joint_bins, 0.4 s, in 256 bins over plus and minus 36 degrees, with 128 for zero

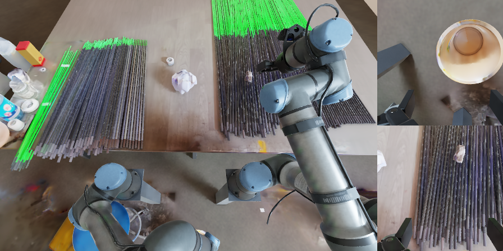R joints -72 -53 -111 -77 83 15, 369 -360 1250, 49 3 -87, 1 -100 -2, 88. L joints -213 -147 -102 -26 102 9, -373 -130 588, 23 -4 -97, -71 68 -19, 87. Camera -155 -43 1789, 46 2 -89, 1 -100 -2

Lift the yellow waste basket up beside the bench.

128 128 128 128 128 128 255 85 66 162 158 146 88 254
